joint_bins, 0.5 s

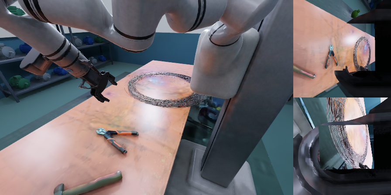R joints -79 92 -117 -82 -168 38 114, -25 -432 52, 65 -33 -68, 62 -30 73, 61. L joints -39 -61 86 35 83 115 -165, 324 330 260, 0 -62 -78, 1 -78 62, 62. Camera 29 631 472, 37 -77 -52, -90 -43 0

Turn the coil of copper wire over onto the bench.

163 149 110 208 152 193 110 254 128 128 128 128 128 128 128 255
